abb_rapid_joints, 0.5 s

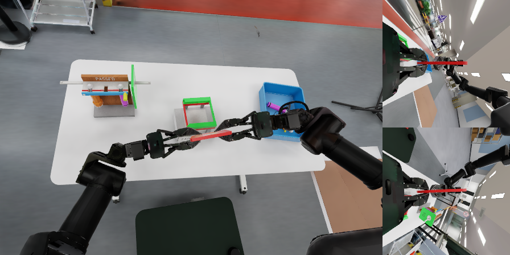R joints -29 -53 48 -98 -27 -21 51, 390 -32 263, 0 96 -27, 93 10 36, 8. L joints -20 38 -43 -75 32 -45 -56, 392 28 241, 7 -99 7, -93 -9 -36, 8. Camera 176 188 850, 37 -21 -91, -16 -97 16
T_ROB_R: MoveAbsJ [-28.7,-52.7,48.2,-97.7,-27.0,-20.5,50.7], vmax, fine, tool0;
T_ROB_R: g_MoveTo 8.1;
T_ROB_L: MoveAbsJ [-19.7,38.0,-43.2,-75.1,31.8,-44.6,-55.9], vmax, fine, tool0;
T_ROB_L: g_MoveTo 8.1;

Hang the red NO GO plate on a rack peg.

T_ROB_R: MoveAbsJ [-28.7,-52.5,48.2,-97.4,-27.0,-20.9,50.9], vmax, fine, tool0;
T_ROB_R: g_MoveTo 32.4;
T_ROB_L: MoveAbsJ [-19.7,38.0,-43.2,-75.0,31.6,-44.6,-55.9], vmax, fine, tool0;
T_ROB_L: g_MoveTo 0.0;
